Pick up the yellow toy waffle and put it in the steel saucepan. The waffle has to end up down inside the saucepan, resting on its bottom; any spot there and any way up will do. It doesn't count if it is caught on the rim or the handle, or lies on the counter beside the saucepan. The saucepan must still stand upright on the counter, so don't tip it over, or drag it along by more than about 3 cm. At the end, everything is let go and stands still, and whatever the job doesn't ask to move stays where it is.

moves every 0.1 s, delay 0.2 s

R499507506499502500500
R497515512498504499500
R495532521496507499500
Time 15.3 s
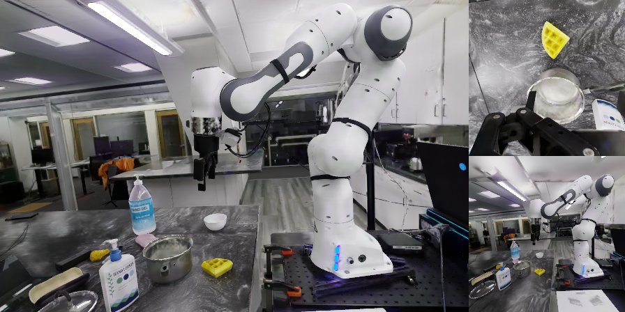C508 R475549436489598518477515404085e597452424

R492547529495511499500
R491560531494513498500
R491568530494514498500
R491572526493515498500
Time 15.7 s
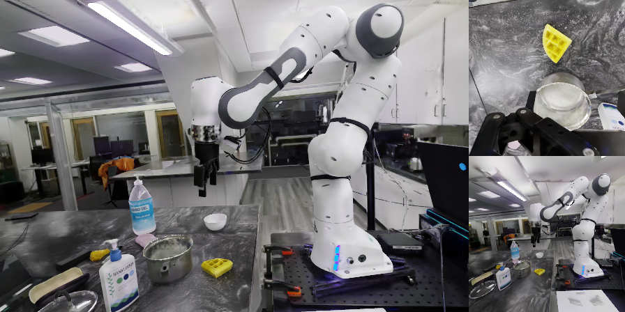C508 R475557441492599515472512405085e591450425

R491573522493515498500
R492574518493515497500
R492574515493515497500
R492570512493515498500
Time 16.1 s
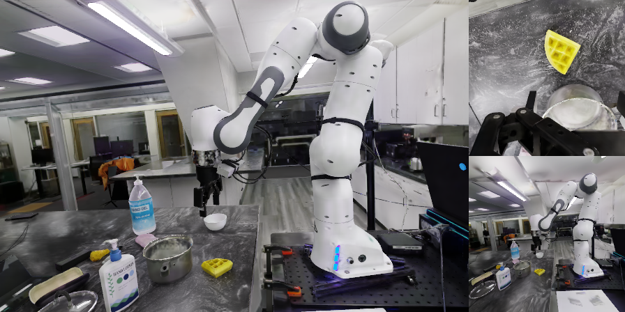C508 R474577448496599510460507409085e574447427

R491566511493514498500
R490556510494512499500
R489548510496510499500
R489536509497507500500
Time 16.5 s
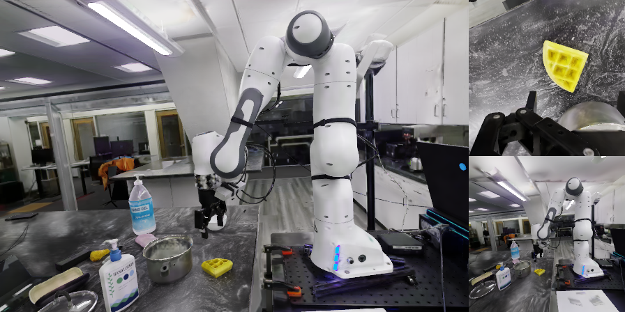C508 R474597450499600503448502414085e554449432

R490527508498504500500
R491516507
R492507505
R493502505
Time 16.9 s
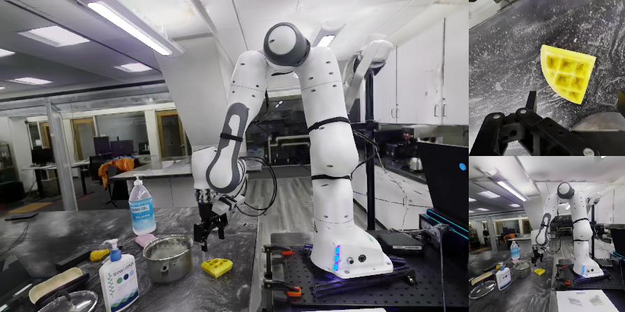C508 R473609452501600500443501418085e541452435

R494499504
R495499504
R495499504
R496499504
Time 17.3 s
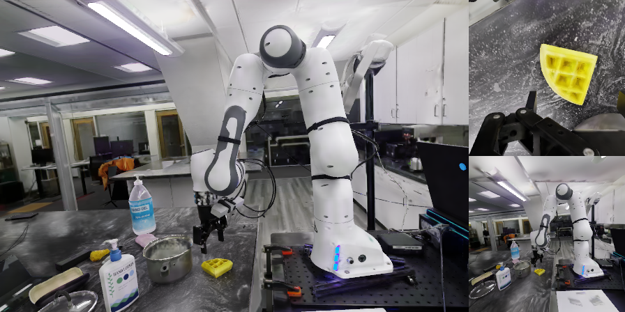C508 R473610452502600500442501418085e538453436

R497500502
hold
hold
hold
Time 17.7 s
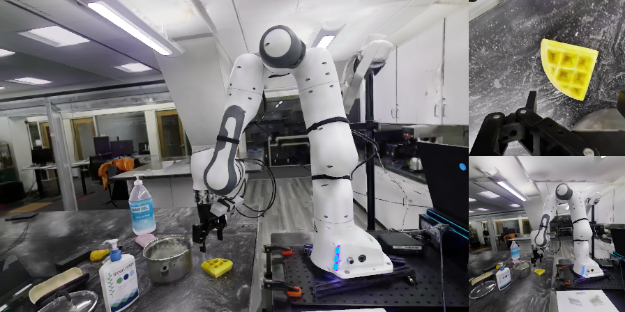C508 R472610453500600500442500418085e538453436

hold
hold
hold
hold
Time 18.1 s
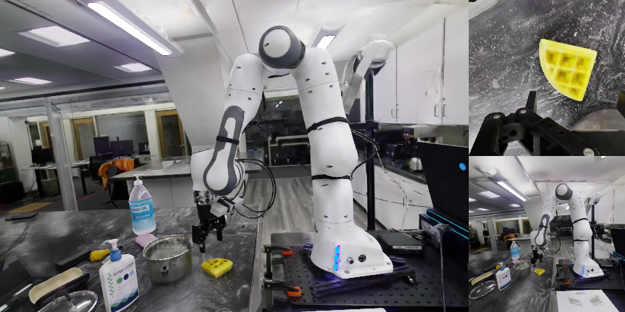C508 R472610453500600500442500418085e538454436

R498509501
R497518502
R495532502501499500500
R495541502
R496535502
R496534501
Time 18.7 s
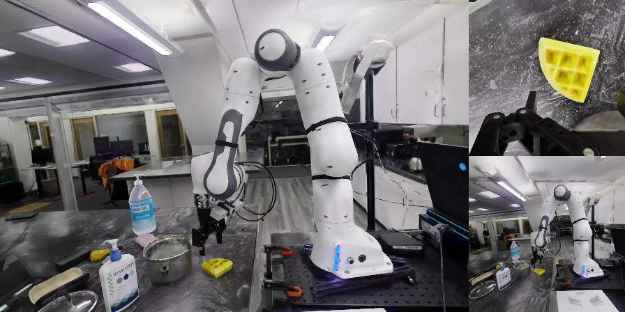C508 R471614453499600500442500418085e534456437

R496530501
R497523500
R498521500
R498518500
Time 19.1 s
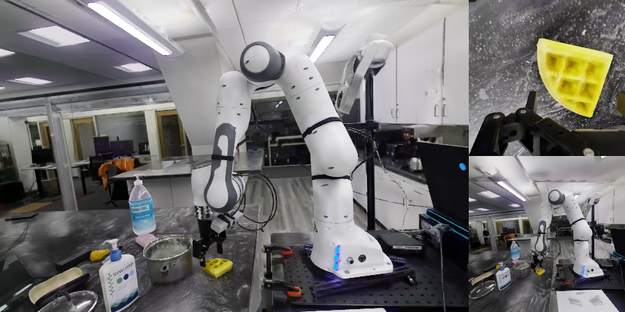C508 R471624453500600500442500418085e524462439

R498516500
R498510501
R499509501
R499508501
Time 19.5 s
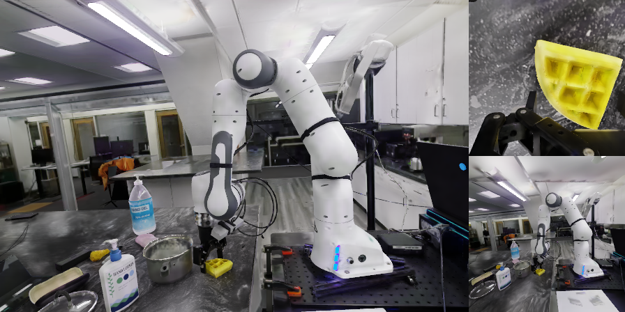C508 R470629453500600500443500418085e519465440

R499506500
R502503499
R505500498
R506498498
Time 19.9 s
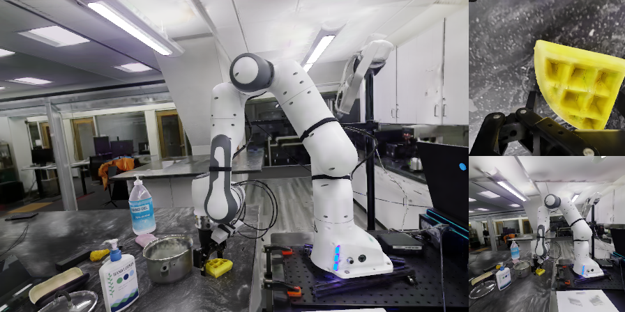C508 R470631454500600500443500418085e517467441

R506497499
R506497499
R505497499
R505497499
R505497499
R505497499
R503496499
R502496500
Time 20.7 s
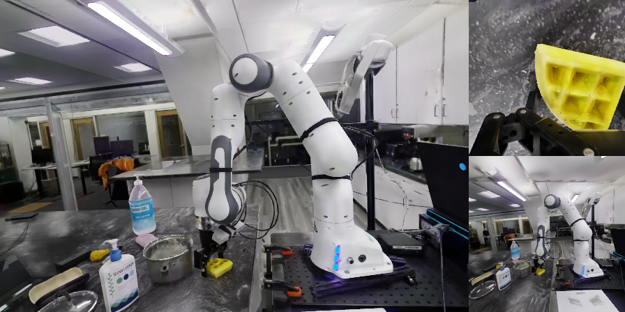C508 R471632453500600500443500418085e517467441

R500495500
R500496500
R500497500
hold
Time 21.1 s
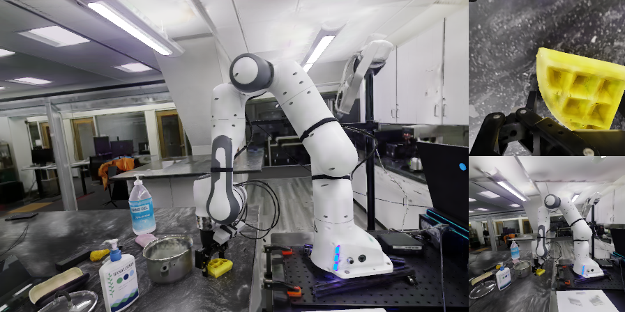C508 R472632453500600500443500418085e517467441

hold
hold
hold
hold
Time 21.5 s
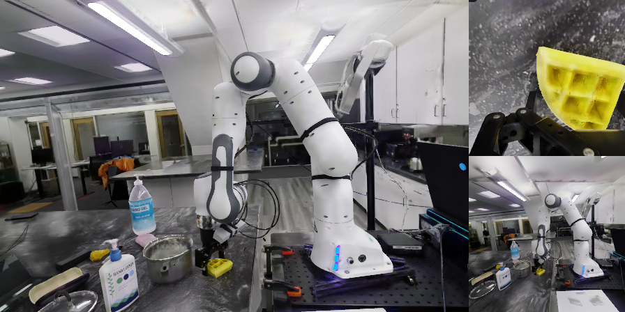C508 R472631453500600500443500418085e518466441

R501500500500500500460
R501500500500500500460
R500498500500500500460
R500497501500500500460
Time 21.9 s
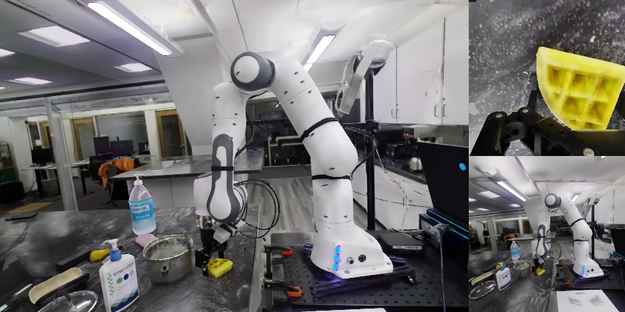C508 R472631453500600500443500418077e518466441

R500486501500500500460
R500474501500501500460
R499452501500499499490
R499433501499498499490
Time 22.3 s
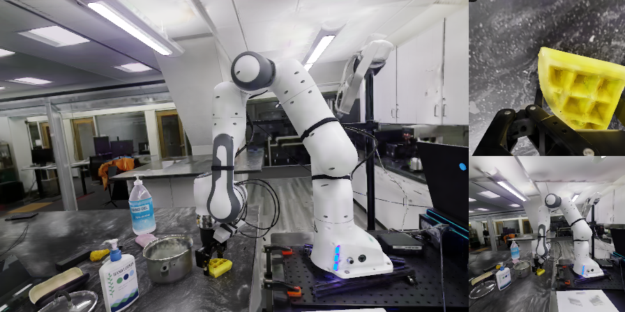C508 R471630453499600501444500417072e520465440

R497419501500496499490
R495412501500495500490
R487414501500494500490
R479419501500493500490
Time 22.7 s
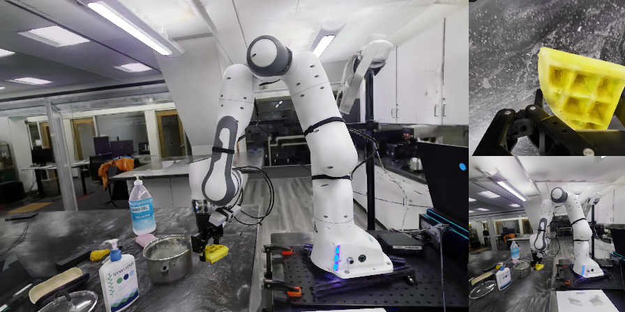C508 R469614453500600500445500416072e532457437

R459447502499493500490
R440473503499492500490
R428498503499493499490
R423516502499493498490
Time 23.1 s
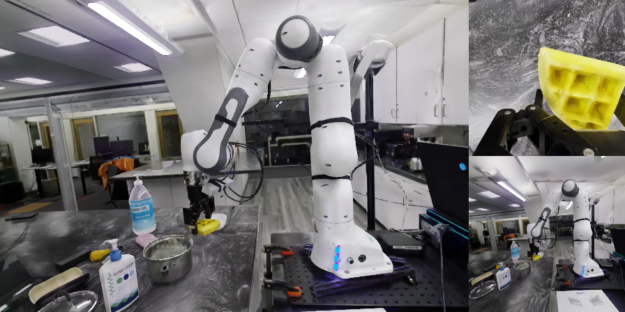C508 R462591455499600501451500413072e548450434

R427525501498494497490
R433527500498495497490
R445524499498497497490
R456518498498498497490
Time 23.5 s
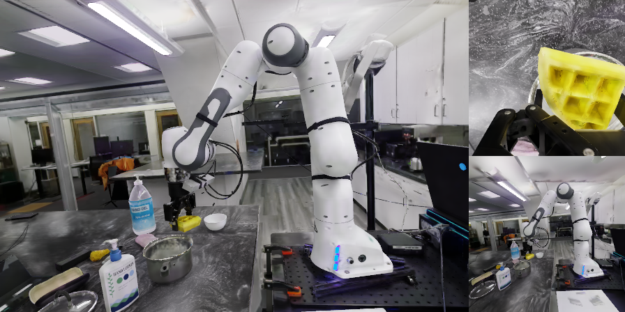C508 R445590457498600501456500410072e538454435

R469513496498499498490
R479509494
R486507493
R490506492
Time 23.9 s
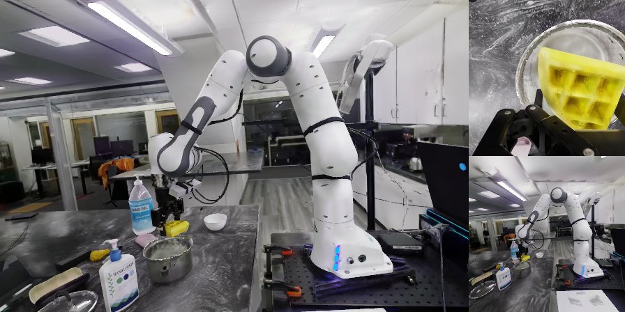C508 R435594459499600501457501409072e528459438

R491505492
R492505492
R494505494
R497503496
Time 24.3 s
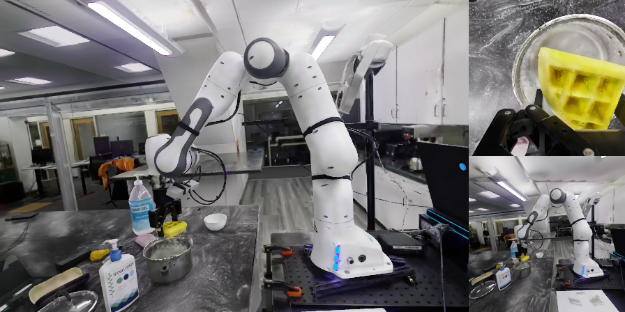C508 R433595458500600501458501409072e527460438

R499501499
hold
R501498501
R502498501
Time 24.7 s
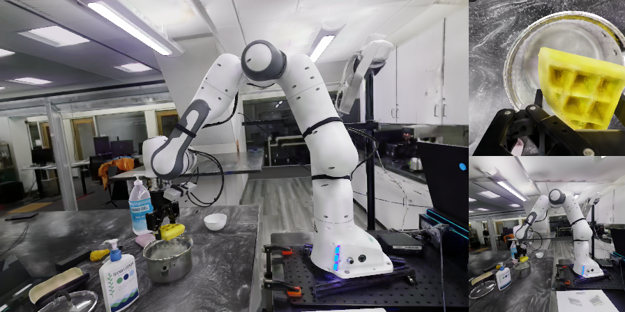C508 R432596456500600500458500409072e525461438

R502499501
R502499501
R502499501
R502499501
R502499501
R502499500
R502499500
R502499500
R502499500
R502499500
R502499500
R502499500
R502499500
R501499500
hold
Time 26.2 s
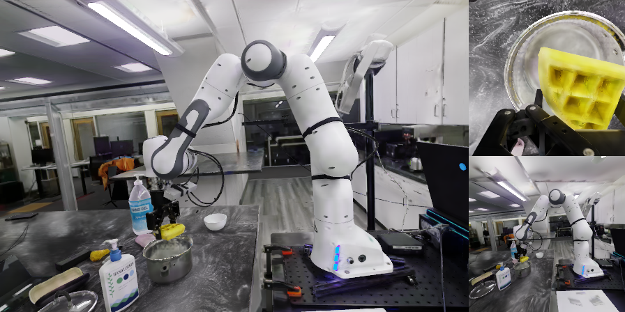C508 R432596457500600499458500409072e525461438

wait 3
R498511500
R497521500
R496536501
R493548501
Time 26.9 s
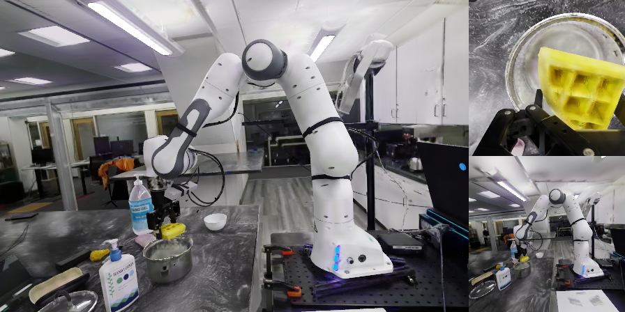C508 R433596457501600499458500409072e525461438

R491549502
R491553502
R490553502
R489543503
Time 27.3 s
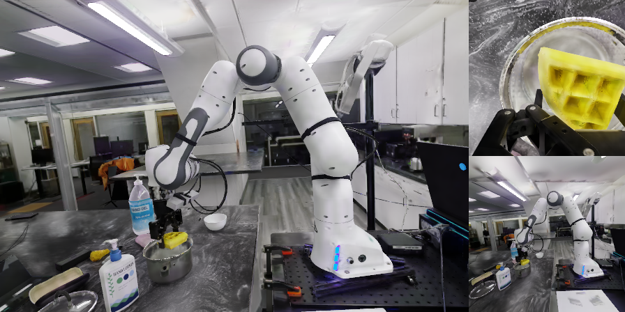C508 R434606456501600499458500409072e520464439

R487540503
R486536503
R486532503
R487530503
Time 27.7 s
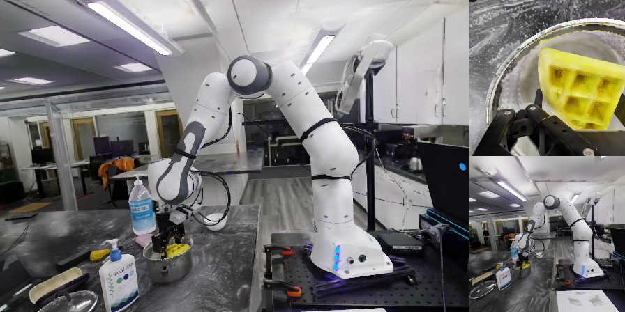C508 R435617456502600499458500409072e514469440

R487528503
R488525503
R488521502
R488520502
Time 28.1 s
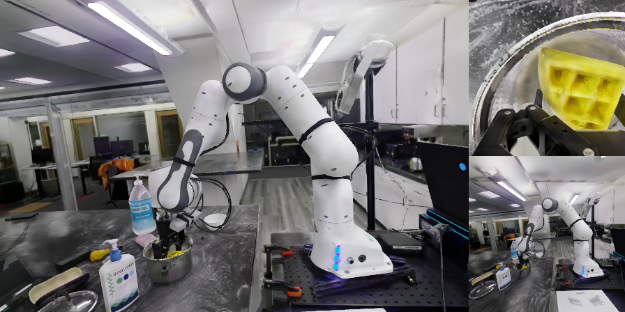C508 R434623456502600499458500409072e511473441

R488519502
R489517502
R491514502
R494511501
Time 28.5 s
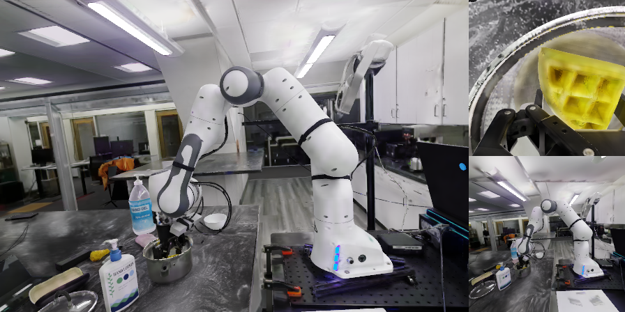C508 R434626456502600499458500409072e509475441

R493509501
R493508501
R493508501
R493508501
R493508501
R494508501
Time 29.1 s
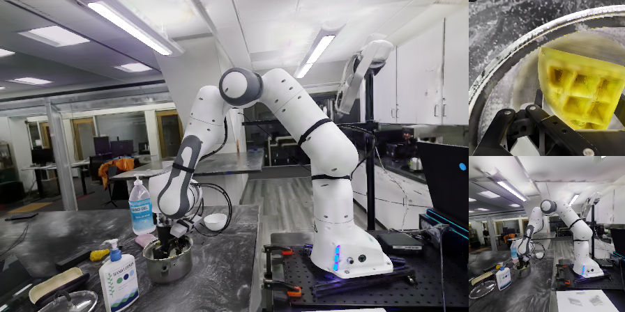C508 R434627457502600499458500409072e508476441

R495506501
R496504501
R497502500
R498500500
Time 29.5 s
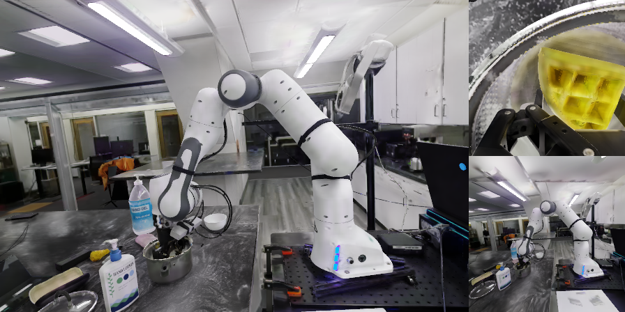C508 R433629457500600499458500409072e507477441

hold
hold
hold
hold
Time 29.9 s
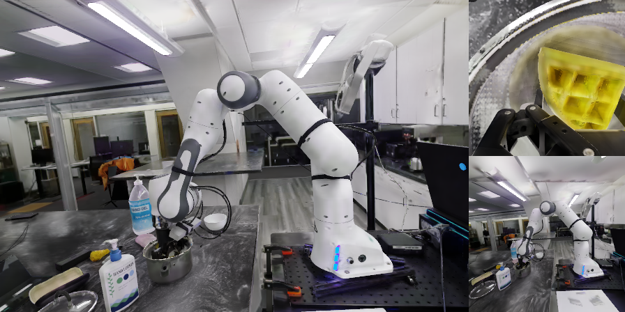C508 R432629457500600500458500409072e507478442

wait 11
R501499500501500500514
R501499500501500500508
R502498499501500500508
R504498499
R505490499
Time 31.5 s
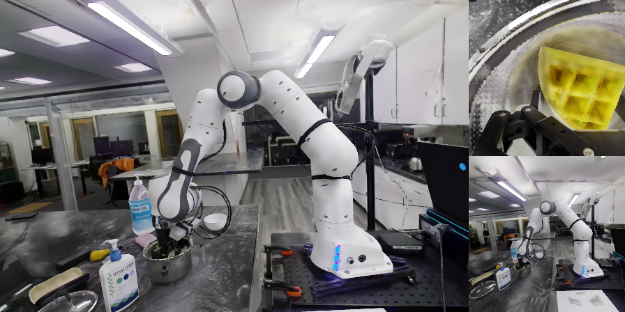C508 R432629457500600500458500409080e507478442

R505483499
R504467499
R504453499
R506436498
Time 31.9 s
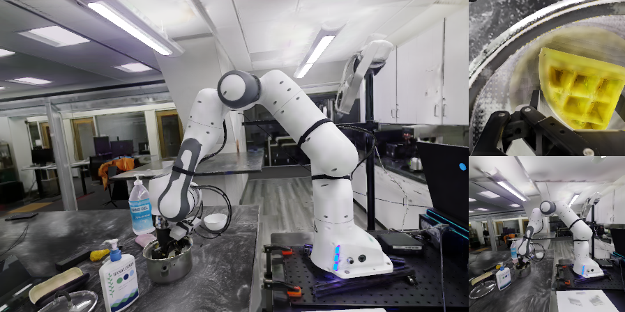C508 R432628457500600500459500409079e508477441

R507425498
R509418497
R510416496
R511425496
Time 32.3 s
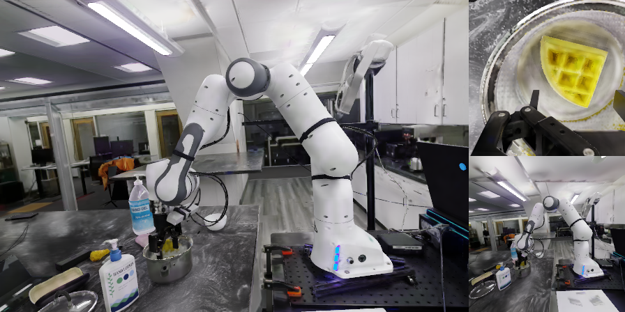C508 R431613457499600500459500409079e515469440

R510435495
R510458495
R509478495
R508493495
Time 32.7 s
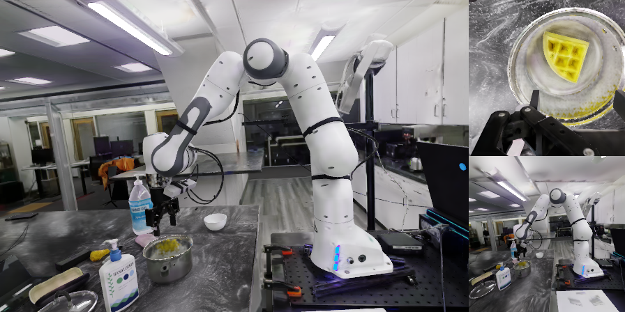C508 R431591458499600500459500409079e527460437

R506500496
R504500496
R502499496
R501497497
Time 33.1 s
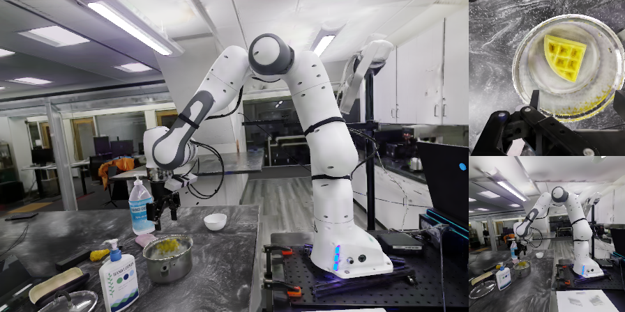C508 R433588457499600500459500409079e530458437

R500497498
R500497499
R500498500
hold
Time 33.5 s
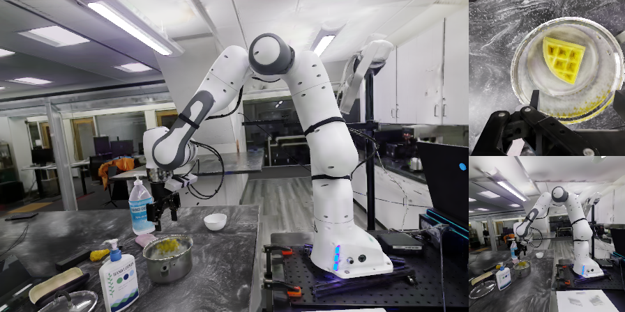C508 R433588456500600500459500409079e530458436

hold
hold
hold
hold
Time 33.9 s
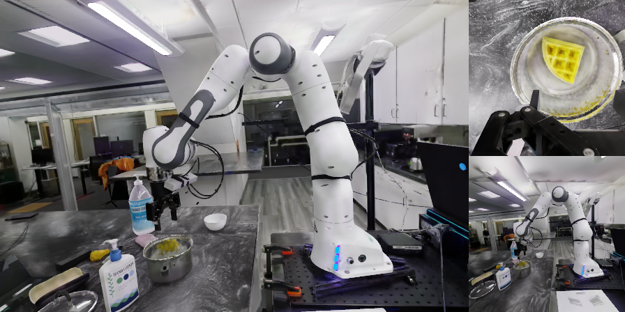C508 R433588456500600500458500409079e530457436

hold
hold
hold
hold
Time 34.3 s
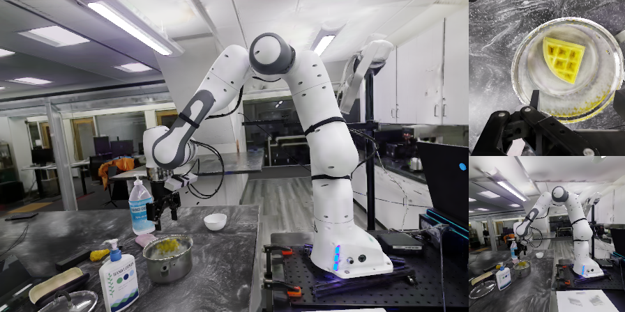C508 R433588456500600500458500409079e530457436

hold
hold
hold
hold
